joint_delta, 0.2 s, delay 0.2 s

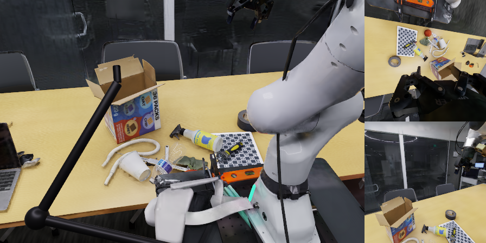R joints 4 -26 -9 -132 14 108 -17, 429 23 581, 3 31 -95, -14 94 30, 88. Camera -510 338 922, 79 -11 -60, -13 -99 0

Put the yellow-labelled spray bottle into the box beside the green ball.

R491510495458530545558500
